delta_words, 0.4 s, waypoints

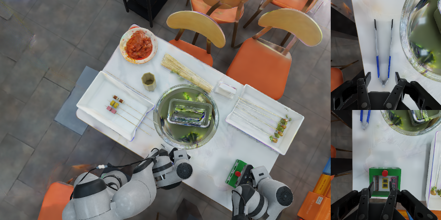R 405 1264 -179, -8 100 4, 47 0 88, 44. L 78 1400 -120, 0 100 -1, 61 1 80, 66. Camera 1475, 0 99 14, 100 0 0

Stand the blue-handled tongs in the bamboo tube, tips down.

R right 2 up 1 away 2 tipaway 0 close 1 L left 3 down 2 near 1 tipaway 0 close 1
